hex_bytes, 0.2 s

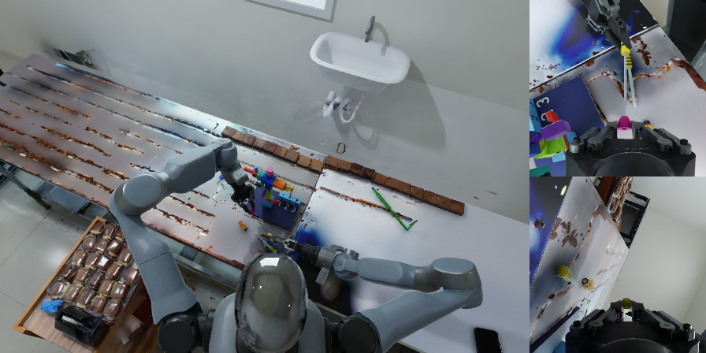R 43 1136 497, -91 8 41, -22 -93 -30, 13. L -33 1128 601, 31 91 -26, -80 10 -60, 20. Camera 1229, 1 83 56, 100 -2 0

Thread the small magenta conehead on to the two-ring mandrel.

7F67ED7FD800800800FFA8047FE806801809802ED8
